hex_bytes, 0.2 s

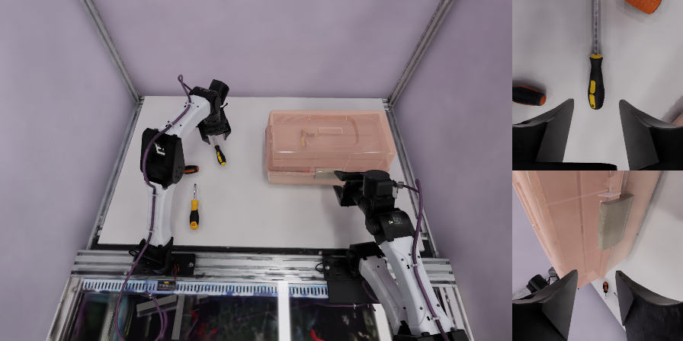R 244 751 423, -4 58 82, 4 82 -58, 46. L -162 845 661, -11 94 31, 94 0 35, 56. Camera 944, -1 85 52, 100 1 0

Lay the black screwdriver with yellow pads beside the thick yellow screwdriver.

8008008008008008007F67FB8037FF7FB807804607
